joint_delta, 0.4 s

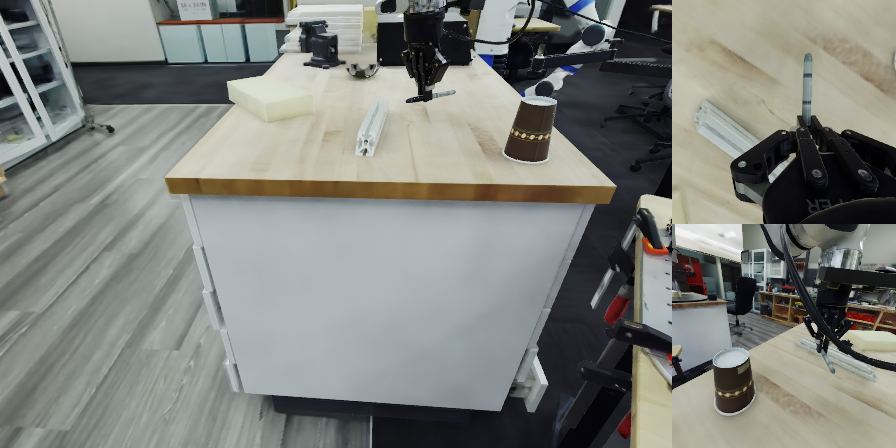R joints -41 25 31 -108 -28 124 -56, 594 -174 86, -8 -16 -98, -88 48 -1, 12. Camera 276 635 332, 47 -67 -57, -83 -56 -2

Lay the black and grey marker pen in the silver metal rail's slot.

R530579541591432507199488
